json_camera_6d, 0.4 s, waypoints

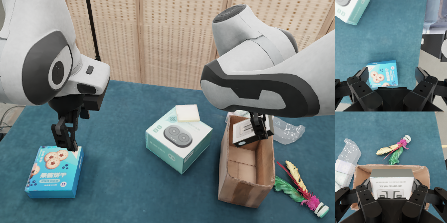R 251 35 726, 41 69 60, -19 71 -68, 66. L -200 45 620, -3 66 75, -9 74 -66, 85. Camera 803, 3 -69 -73
{"right": {"position": [0.251, 0.035, 0.726], "rotation": [0.895, -0.165, -0.415, -0.187, 0.707, -0.683], "gripper": 0.066}, "left": {"position": [-0.200, 0.045, 0.620], "rotation": [0.996, 0.088, -0.033, -0.088, 0.745, -0.662], "gripper": 0.085}}

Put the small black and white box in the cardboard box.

{"right": {"position": [0.261, 0.134, 0.824], "rotation": [0.911, -0.120, -0.394, -0.201, 0.707, -0.679], "gripper": 0.026}, "left": {"position": [-0.200, 0.045, 0.620], "rotation": [0.996, 0.088, -0.033, -0.088, 0.745, -0.662], "gripper": 0.085}}
